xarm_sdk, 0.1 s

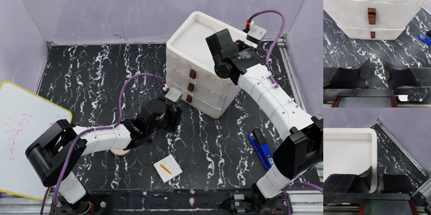R 391 -243 261, 68 -53 -51, -62 -78 0, 15. L 300 -24 91, 68 -57 -46, -61 -79 7, 45. Camera -180 0 950, 51 2 -86, 0 -100 -3
right.set_servo_cartesian([391.3, -243.3, 260.9, -179.5, -59.5, -39.0])
right.set_gripper_position(137)
left.set_servo_cartesian([300.1, -23.9, 90.9, 171.4, -62.2, -30.3])
left.set_gripper_position(418)

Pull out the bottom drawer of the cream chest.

right.set_servo_cartesian([368.7, -276.5, 261.6, -181.9, -61.2, -42.9])
right.set_gripper_position(0)
left.set_servo_cartesian([312.3, -64.0, 85.7, 173.7, -67.7, -35.6])
left.set_gripper_position(415)
